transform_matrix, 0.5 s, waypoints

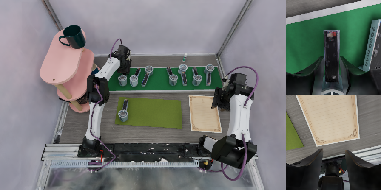R 197 -377 184, 32 -9 -94, -30 -96 0, 43. L 530 158 64, 44 -9 -89, -19 -98 0, 29. Camera -166 16 966, 49 2 -87, 0 -100 -2
right matrix: 0.900 -0.295 0.320 0.197 -0.280 -0.955 -0.095 -0.377 0.334 -0.004 -0.943 0.184; gripper: 0.043
left matrix: 0.876 -0.194 0.442 0.530 -0.172 -0.981 -0.089 0.158 0.451 0.002 -0.892 0.064; gripper: 0.029

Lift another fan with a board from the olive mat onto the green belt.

right matrix: 0.900 -0.294 0.321 0.197 -0.278 -0.956 -0.096 -0.377 0.335 -0.003 -0.942 0.184
left matrix: 0.872 -0.191 0.451 0.531 -0.170 -0.982 -0.088 0.157 0.459 0.000 -0.888 0.070; gripper: 0.015
